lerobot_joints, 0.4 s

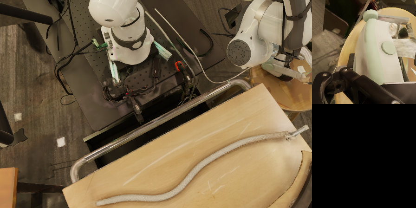R joints 42 14 7 -142 114 142 -3, 283 459 709, -8 80 -59, 84 37 39, 87. Camera 507 -175 1514, -29 16 -95, 48 88 0
{"j1.pos": 41.7, "j2.pos": 14.2, "j3.pos": 6.5, "j4.pos": -141.9, "j5.pos": 114.3, "j6.pos": 141.7, "j7.pos": -3.2, "grip.pos": 100}

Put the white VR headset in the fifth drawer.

{"j1.pos": 42.8, "j2.pos": 19.1, "j3.pos": 7.0, "j4.pos": -137.7, "j5.pos": 118.1, "j6.pos": 141.8, "j7.pos": -7.0, "grip.pos": 100}
